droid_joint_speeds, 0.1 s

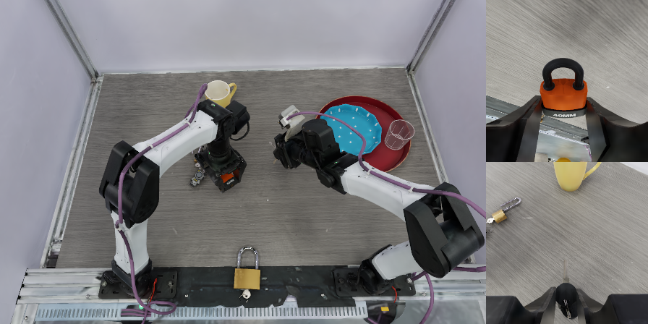R joints 31 82 44 7 -8 -6, 338 -77 120, 66 56 -50, 65 -76 1, 25. L joints -37 112 92 -73 0 -74, 257 68 89, -4 3 -100, 59 -80 -5, 48. Camera -173 7 954, 49 2 -87, -1 -100 -3

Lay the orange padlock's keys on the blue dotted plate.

[-0.38, -0.07, -0.04, -0.04, -0.01, 0.00, 1.00, -0.27, -0.05, -0.19, 0.10, 0.03, 0.19, 0.96]
